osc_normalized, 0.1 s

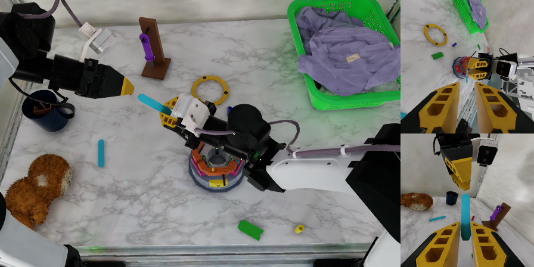R 312 101 184, 48 88 -1, 84 -45 30, 15. L 331 170 235, 6 -83 -56, -51 -51 70, 22. Camera -4 8 696, 45 4 -89, -1 -100 -5

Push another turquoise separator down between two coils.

[0.000, 0.000, 0.000, 0.000, 0.000, 0.000, 1.00, -0.010, -0.028, -0.022, 0.001, 0.018, -0.004, 0.54]
